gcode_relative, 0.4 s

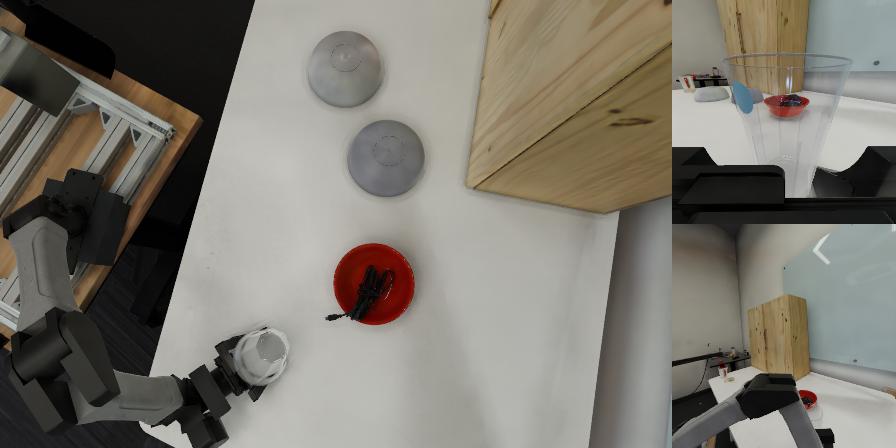R 423 -154 10, 68 73 -4, 73 -68 1, 73. Camera 527 -3 916, -4 14 -99, 97 23 0

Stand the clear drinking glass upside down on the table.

G91 G1 X0.0 Y-0.4 Z-0.2 A0.0 B0.0 C0.0 S73.7
